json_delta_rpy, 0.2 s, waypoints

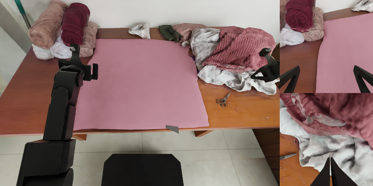R 602 -543 78, 33 17 -93, 46 -89 0, 2. L 611 278 143, 86 10 -51, 0 -98 -18, 99. Base. Camera 219 26 567, 51 0 -86, 0 -100 1

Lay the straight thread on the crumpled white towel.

{"right": {"position": {"x": 0.4, "y": 0.3, "z": 0.8}, "grip": 0.00}, "left": {"position": {"x": 0.0, "y": 0.0, "z": -0.1}, "rotation": {"roll": 0.0, "pitch": 0.1, "yaw": 0.0}}, "base": {"forward": -0.5, "left": 0.0, "turn_left": 0.0}}
